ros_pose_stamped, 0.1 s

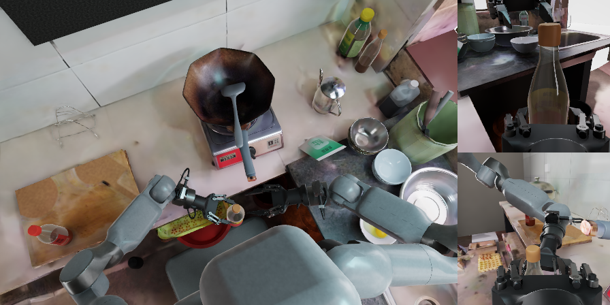R 254 -159 214, 34 89 -29, 93 -36 0, 60. L 261 -115 84, -59 -71 -38, -76 64 -1, 64. Camera 93 -4 1312, 30 -15 -94, -45 -90 0
right_pose: {position: {x: 0.2543, y: -0.1585, z: 0.2144}, orientation: {x: -0.663, y: -0.453, z: -0.491, w: 0.338}}
right_gripper: {position: 0.0598}
left_pose: {position: {x: 0.2607, y: -0.1145, z: 0.0840}, orientation: {x: 0.349, y: -0.755, z: 0.237, w: 0.503}}
left_gripper: {position: 0.0636}

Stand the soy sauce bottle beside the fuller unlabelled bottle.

right_pose: {position: {x: 0.2474, y: -0.1475, z: 0.2192}, orientation: {x: -0.651, y: -0.460, z: -0.493, w: 0.349}}
right_gripper: {position: 0.0601}
left_pose: {position: {x: 0.2604, y: -0.1143, z: 0.0841}, orientation: {x: 0.349, y: -0.754, z: 0.237, w: 0.503}}
left_gripper: {position: 0.0226}
